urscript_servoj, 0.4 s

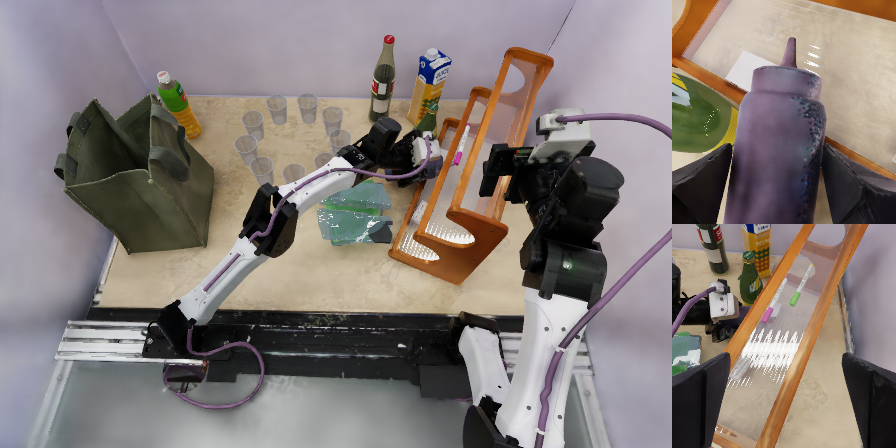R joints -15 43 68 -38 -13 -8, 254 -336 369, 97 -3 -24, 0 -100 9, 90. L joints -45 161 147 -12 25 30, 469 -244 69, 27 -87 -42, -95 -16 -29, 71. Camera -144 -34 890, 46 1 -89, 2 -100 0
servoj([-0.2552, 0.7498, 1.1883, -0.6672, -0.2219, -0.1432]) # right
rq_move(0) # right
servoj([-0.7815, 2.8131, 2.5685, -0.2178, 0.4285, 0.5298]) # left
rq_move(54) # left

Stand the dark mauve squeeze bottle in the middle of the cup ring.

servoj([-0.7818, 2.7986, 2.5538, -0.1718, 0.4366, 0.5339]) # left
rq_move(170) # left
